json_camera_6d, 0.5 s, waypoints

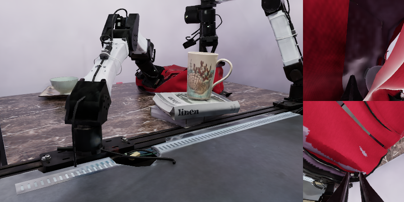R 254 -197 1177, 10 94 33, 16 -34 93, 24. L 44 -64 1215, 44 53 72, 51 -81 28, 0. Camera 269, -1 -97 -25
{"right": {"position": [0.254, -0.197, 1.177], "rotation": [-0.982, 0.039, 0.183, 0.159, -0.344, 0.926], "gripper": 0.024}, "left": {"position": [0.044, -0.064, 1.215], "rotation": [-0.737, -0.245, 0.631, 0.511, -0.812, 0.282], "gripper": 0.000}}

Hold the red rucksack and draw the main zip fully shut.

{"right": {"position": [0.258, -0.190, 1.179], "rotation": [-0.979, 0.072, 0.191, 0.156, -0.341, 0.927], "gripper": 0.025}, "left": {"position": [0.043, -0.047, 1.216], "rotation": [-0.736, -0.237, 0.634, 0.517, -0.802, 0.300], "gripper": 0.000}}
